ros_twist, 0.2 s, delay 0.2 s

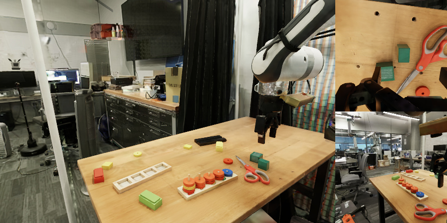R 324 -266 112, -1 0 -100, 9 100 0, 80. Camera 116 434 379, 70 -68 -23, -70 -71 -3

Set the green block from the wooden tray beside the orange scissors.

finished: true
